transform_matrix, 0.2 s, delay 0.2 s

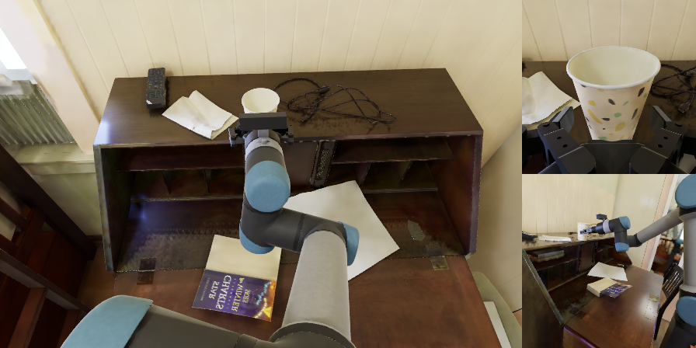R 725 -15 301, 92 3 -38, 3 -100 0, 85. Camera 149 -4 877, 59 -1 -80, -2 -100 0
matrix: 0.381 0.032 0.924 0.725 0.016 -0.999 0.028 -0.015 0.924 0.004 -0.381 0.301; gripper: 0.085

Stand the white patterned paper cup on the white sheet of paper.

matrix: 0.380 0.031 0.924 0.734 0.015 -1.000 0.027 -0.016 0.925 0.003 -0.381 0.300
